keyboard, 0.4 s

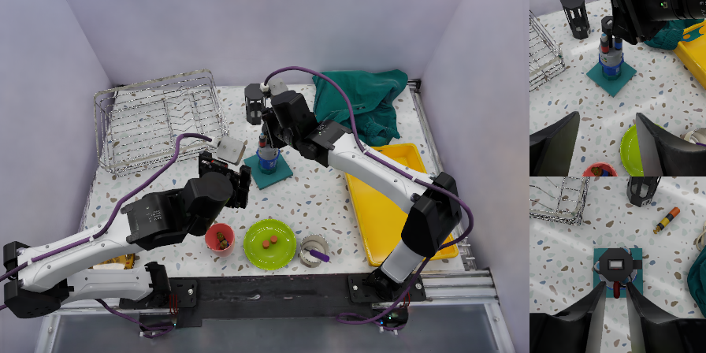R 16 730 546, -38 57 73, 89 0 46, 21. L -67 660 373, 34 36 87, 93 1 -37, 56. Camera 961, 0 87 49, 100 0 0

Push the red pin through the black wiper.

R> d20 r17 s29 i7 e3 j4 L> d13 f4 w8 k2 e8 j2 z26
